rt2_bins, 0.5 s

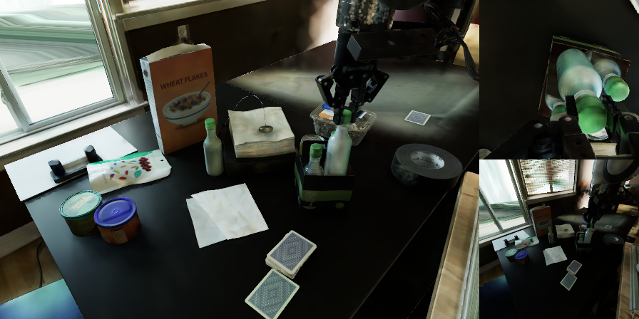R 362 -44 238, 0 1 -100, 65 76 1, 26. Camera 198 505 534, 50 -63 -59, -80 -60 -3

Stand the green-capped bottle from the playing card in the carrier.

0 127 128 100 128 128 128 255
